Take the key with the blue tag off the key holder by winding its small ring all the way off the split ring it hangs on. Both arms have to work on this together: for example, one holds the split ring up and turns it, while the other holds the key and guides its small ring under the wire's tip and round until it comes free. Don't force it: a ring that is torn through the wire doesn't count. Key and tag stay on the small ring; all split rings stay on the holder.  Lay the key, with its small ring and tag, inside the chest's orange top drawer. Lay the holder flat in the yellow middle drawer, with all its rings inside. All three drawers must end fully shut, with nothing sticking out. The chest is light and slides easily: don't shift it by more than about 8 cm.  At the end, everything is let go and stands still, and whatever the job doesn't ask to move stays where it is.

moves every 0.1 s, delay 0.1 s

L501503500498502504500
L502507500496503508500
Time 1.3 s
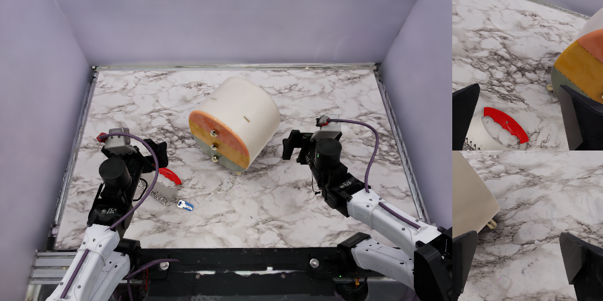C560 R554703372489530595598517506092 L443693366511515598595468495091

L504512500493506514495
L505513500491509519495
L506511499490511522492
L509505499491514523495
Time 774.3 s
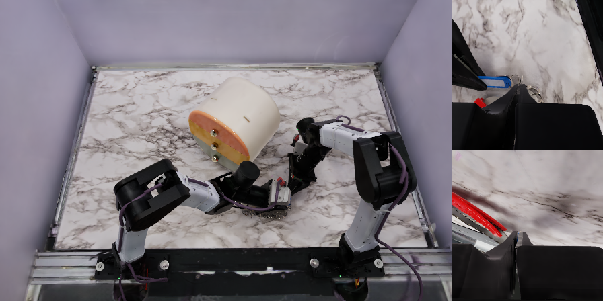C560 R548735342461589478592536484004 L545727330593535490486508401003

R498501498500501504497 L499510496497501502500
R498501498500501503497 L499510497
L499510498
L499509498
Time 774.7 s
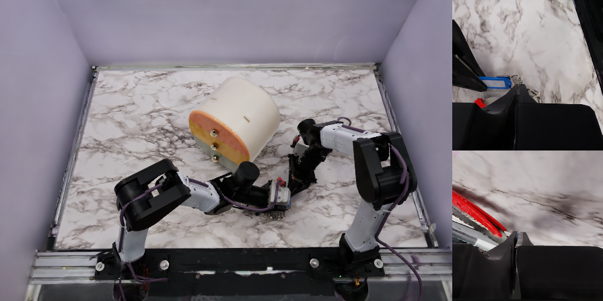C560 R548736342459588478591538484004 L545727329593534489485507401003

L499507499
L499505499
L499504499
L499503499
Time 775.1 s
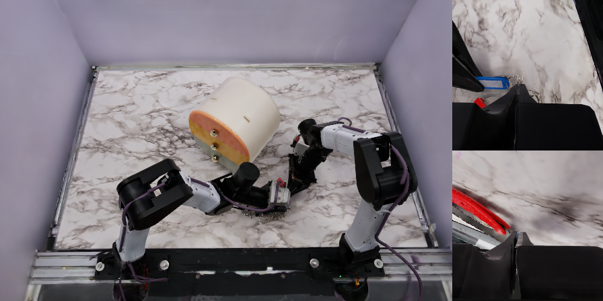C560 R547736342458588478591539484004 L545728329593534488485506401003

L499503500
L499503500
L499503500
L499502500
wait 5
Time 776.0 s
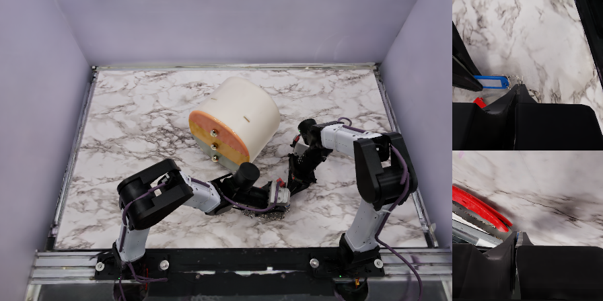C560 R547736342457588478590540484004 L545729329593535488485505401003

hold
hold
hold
hold
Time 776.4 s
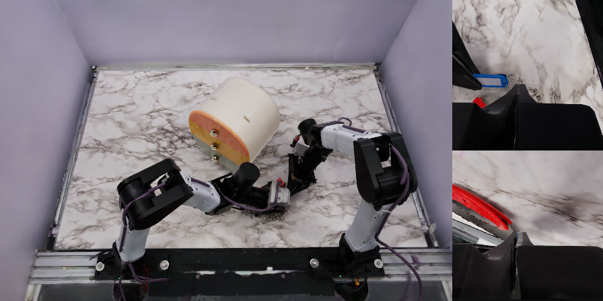C560 R547736342457588478590540484004 L545729329593536488485505401003

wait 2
R501501501501500502497 L501498500501500499500
R500501501501500504497 L501498500501500498500
R499501501502500507497 L501497500
R498500500502499510497 L501497501501500497500
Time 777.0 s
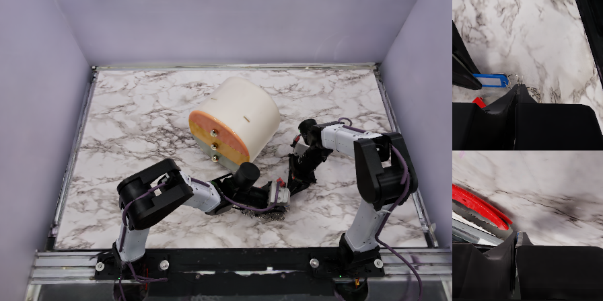C560 R547736342456587479590541483004 L545729329592536488485505401003

R497500500502498511497 L501497501500500496500
R496500500502498512497 L501496501500500496500
R495500500502497511497 L501496499500501496500
R495500500502497510497 L499497499501501496500
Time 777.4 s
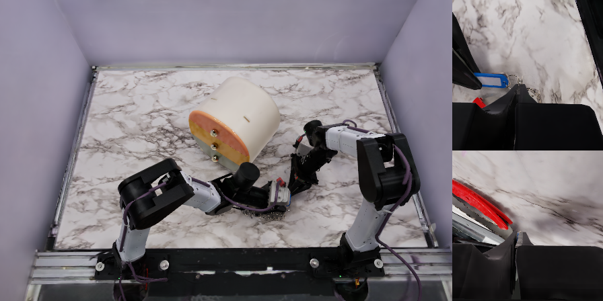C560 R547736342449584480586548482003 L545729329593535488486505401003

R495500500502497508497 L499497499501501497500
R496501500501498506497 L499498498
R497502499501498504497 L500500498
R497502499501498503497
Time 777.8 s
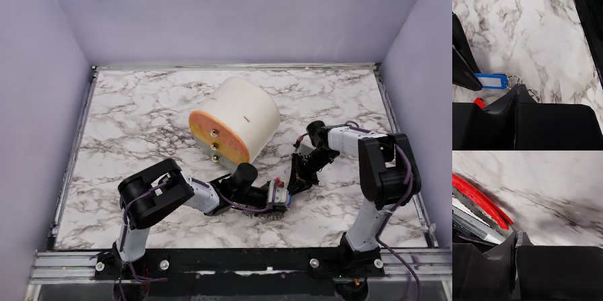C560 R547735342445582481584552483004 L545728329594532488486506401003

R497502500501498503497
R497502500501499503497
R498502500
R499502500
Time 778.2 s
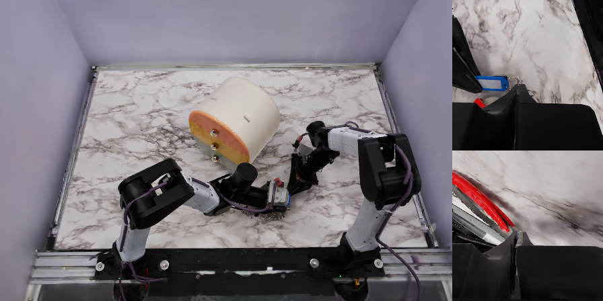C560 R547735342444581481583554485004 L545728329594532488485506401003

hold
hold
hold
hold
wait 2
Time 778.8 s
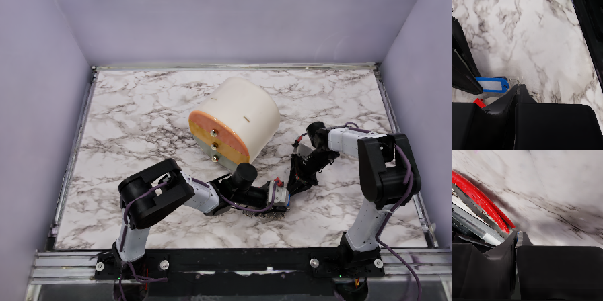C560 R547736342443580482582555485004 L545728329594532488485506401003

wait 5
R500500501
hold
R500500502
R500500503
R500499503
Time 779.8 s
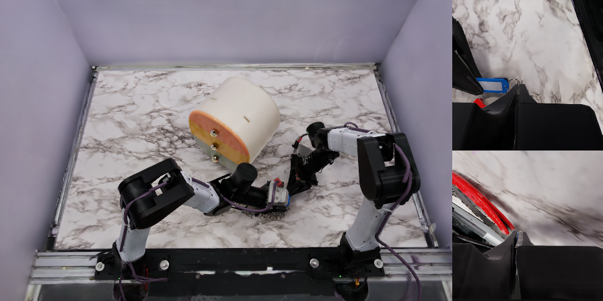C560 R546736342443580481582555485004 L545728329594532488485506401003

R500499504
R500498504
R500498504
R500498504
R500499504
R500499504
R500499503
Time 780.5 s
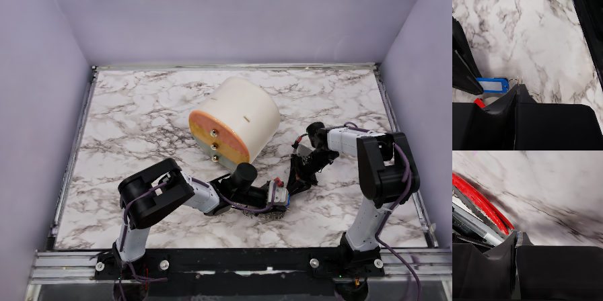C560 R546736343442580481582555485004 L545728329594532488485506401003

R501500502
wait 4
R500499501500500501497 L500499499499501498500
R500497501501500503497 L500497499499501495500
R500494500501500506497 L499495499498501491500
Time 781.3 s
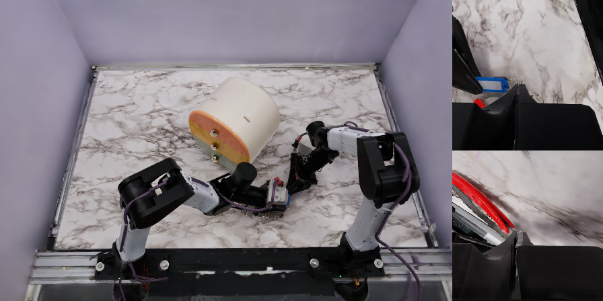C560 R546736343442580481582555485004 L545728330594532489486506401003

R499492499502499509497 L499492499498501487500
R498490499502499511497 L500489498497502485500
R498489498502499512497 L501486496497503484500
R497488497502498513497 L502483495497504483500
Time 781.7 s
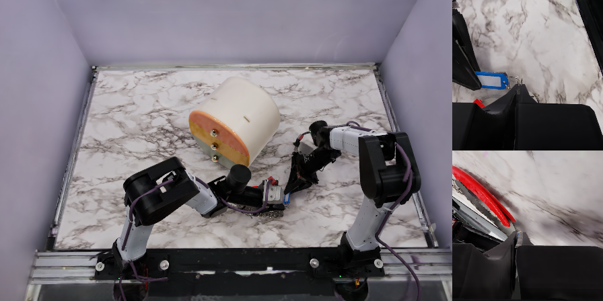C560 R546734344438577483579560485004 L544728331597524490489506401003

R497488495502498513497 L502481494498505482500
R497488495502498512497 L502481494499505484500
R496490495501499511497 L501482493499505486500
R495491494500499509497 L501483493500504489500
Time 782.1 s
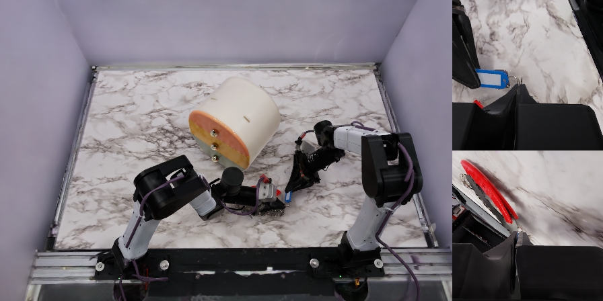C560 R547733345433572484574566486004 L544727332599513490489504401003

R495493494500499507497 L501485493500504492500
R495494494500499506497 L500488493500504494500
R496495494500499506497 L500490494501504495500
R496495494500499505497 L500491494501504496500
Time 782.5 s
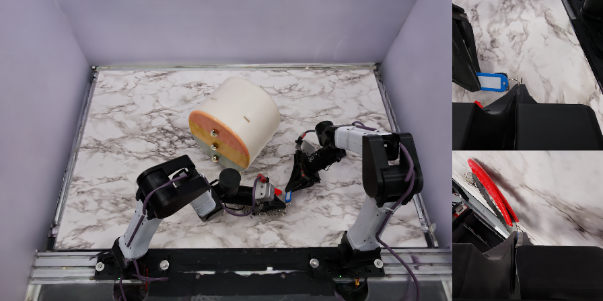C560 R547732344431570484572568487004 L544725331599508489489504401003

R497496495500500505497 L500492495501503496500
R497497495499500503497 L501494496501502498500
R498498496 L501496497
R499498499 L501498499
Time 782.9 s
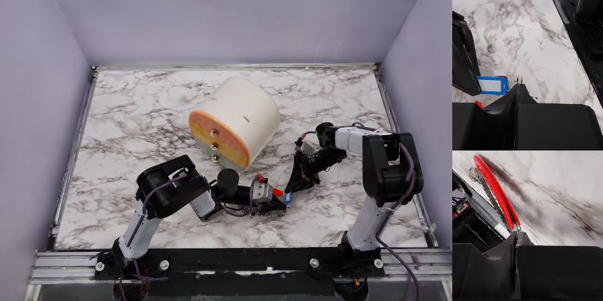C560 R546731343429568483570570487004 L544724330599505486486504401003

L501498500
L501498501
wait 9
R500501500500500497497 L501501500500500502500
R500503500499500494497 L501503500500500505500
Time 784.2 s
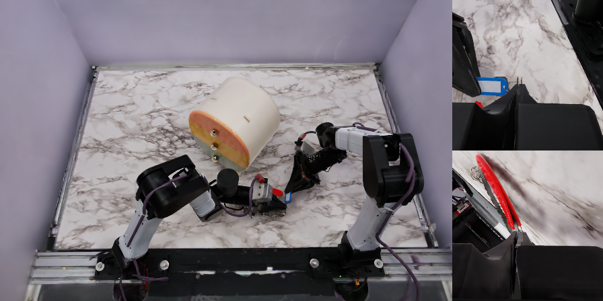C560 R546731343428567483569571487004 L544723330599505486486505401003

R501505499498501490497 L501505500501499508500
R503508499498501486497 L501509500501499511500
R503510498498500483497 L502512500501499513500
R504511499498499481497 L502513501501499514500
